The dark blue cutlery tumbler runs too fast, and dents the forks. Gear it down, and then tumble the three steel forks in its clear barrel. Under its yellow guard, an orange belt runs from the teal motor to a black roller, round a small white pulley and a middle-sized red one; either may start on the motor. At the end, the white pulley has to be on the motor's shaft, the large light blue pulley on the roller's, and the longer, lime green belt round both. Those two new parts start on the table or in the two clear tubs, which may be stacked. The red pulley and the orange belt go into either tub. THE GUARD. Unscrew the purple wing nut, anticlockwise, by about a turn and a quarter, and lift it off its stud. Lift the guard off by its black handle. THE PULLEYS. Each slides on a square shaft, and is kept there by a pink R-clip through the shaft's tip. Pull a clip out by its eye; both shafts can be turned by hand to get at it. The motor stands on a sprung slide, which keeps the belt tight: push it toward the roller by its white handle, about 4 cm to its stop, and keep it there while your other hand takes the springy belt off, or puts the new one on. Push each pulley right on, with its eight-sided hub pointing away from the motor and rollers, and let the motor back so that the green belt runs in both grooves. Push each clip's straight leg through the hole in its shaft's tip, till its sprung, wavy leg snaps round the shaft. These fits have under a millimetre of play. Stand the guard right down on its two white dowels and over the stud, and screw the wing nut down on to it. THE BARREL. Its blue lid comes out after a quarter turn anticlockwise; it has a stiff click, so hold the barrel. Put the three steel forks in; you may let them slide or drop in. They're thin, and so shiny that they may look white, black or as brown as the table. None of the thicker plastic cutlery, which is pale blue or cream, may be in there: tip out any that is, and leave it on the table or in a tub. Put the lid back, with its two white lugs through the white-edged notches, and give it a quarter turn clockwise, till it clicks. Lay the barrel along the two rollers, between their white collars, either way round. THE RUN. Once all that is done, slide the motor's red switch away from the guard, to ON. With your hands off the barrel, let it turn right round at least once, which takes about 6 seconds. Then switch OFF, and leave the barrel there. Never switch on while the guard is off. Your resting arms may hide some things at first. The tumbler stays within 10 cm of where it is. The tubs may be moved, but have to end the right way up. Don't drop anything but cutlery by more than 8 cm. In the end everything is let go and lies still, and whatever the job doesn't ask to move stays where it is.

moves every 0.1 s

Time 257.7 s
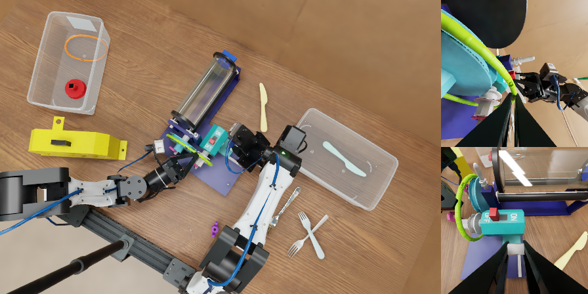C581 R507713289441568542559501581022 L483706279583510555522404485006

R486500510 L488501494
R486500510 L489500493
R486500510 L490499495
R486500510 L490497497
R486500510 L490497499
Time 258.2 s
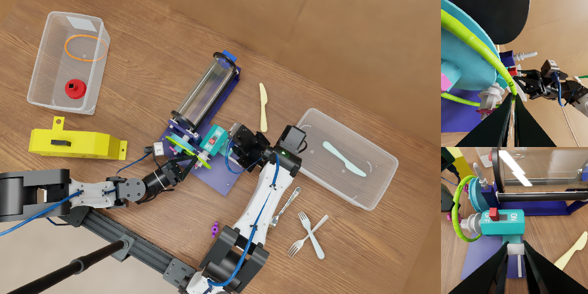C581 R507713289441568542559501581022 L483707278584511554523404484006

R486500510 L491497499
R486500510 L491496499
R486500510 L491496499
R486500510 L493495500
R486500510 L495495501
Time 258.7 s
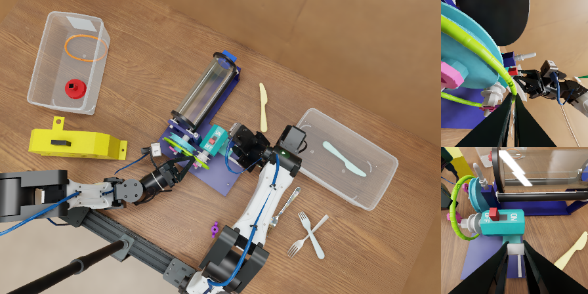C581 R507713289441568542559501581022 L481707277583511554523404484006

R486500510 L497497501
R486500510
R486500510
R486500510
R486500510
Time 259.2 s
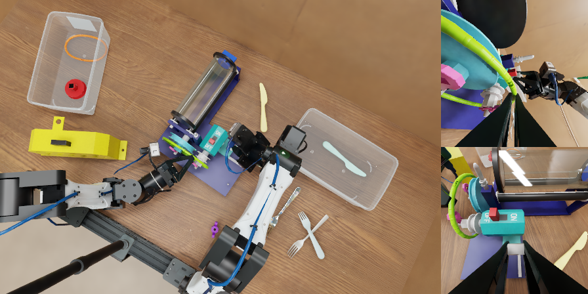C581 R507713289441568542559501581022 L480706278583510555523404484006

R486500510
R486500510 L501499502
R486500510 L502499505
R486500510 L503499506
R487500510 L504499507
R486500510 L505499508
R486500510 L506499510
R487500510 L508499510
R486500510 L509498509
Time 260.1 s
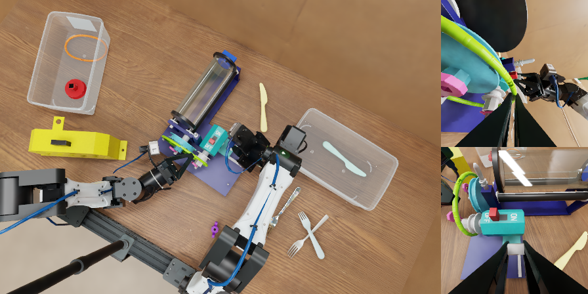C581 R507713289441568542559501581022 L480706279582511556523404484006

R486500510 L511498508
R486500510 L512498507
R487500510 L513499503
R486500510 L514500501
R486500510 L512502501
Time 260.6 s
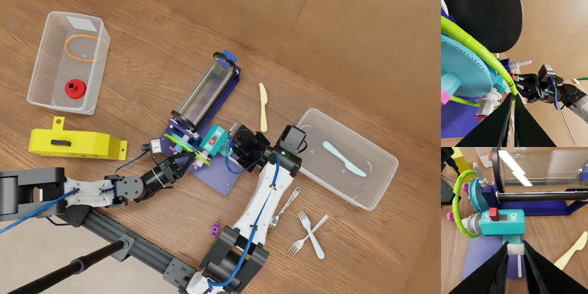C581 R507713289441568542559501581022 L482705280582509556522404484006

R487500510 L512503500
R486500510 L512505500
R486500510 L511505500
R486500510 L510507500
R486500510 L509508499
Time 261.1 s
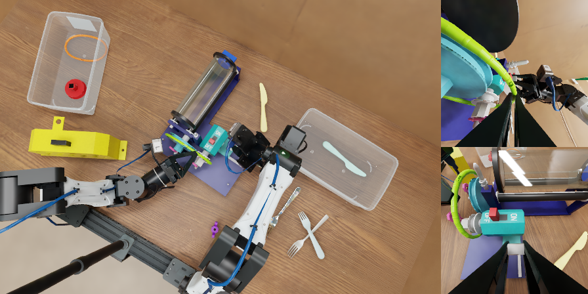C581 R507713289441568542559501581022 L483704280583509556521404484006

R486500510 L509508500
R486500510 L509507500
R487500510 L509507499
R486500510 L507505499
R486500510 L504503500
R486500510 L502501500
